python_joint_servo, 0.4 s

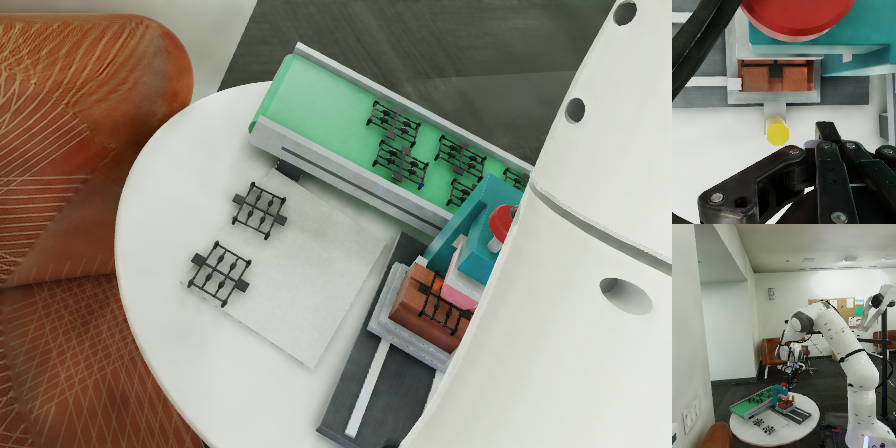R joints -13 30 -43 -121 50 136 38, 359 -443 118, 21 12 -97, 77 -63 9, 0. Camera 0 197 702, 52 -50 -69, -30 -86 40
arm.servo_j([-0.228, 0.529, -0.745, -2.117, 0.866, 2.367, 0.661])
arm.gripper.move(0.000)

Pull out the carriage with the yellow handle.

arm.servo_j([-0.299, 0.626, -0.661, -2.080, 0.973, 2.418, 0.577])
